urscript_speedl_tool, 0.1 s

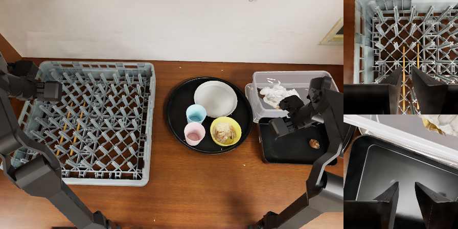R 434 732 308, 4 99 11, 95 -7 29, 23. L -438 606 376, 0 92 38, 100 1 -3, 13. Camera 805, -1 90 44, 100 1 0

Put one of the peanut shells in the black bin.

speedl(in_tool([0.149, -0.185, -0.008, 0.14, -0.05, -1.57]), a=5) # right
rq_move(184) # right
speedl(in_tool([0.000, 0.000, 0.000, 0.00, 0.00, 0.00]), a=5) # left
rq_move(215) # left
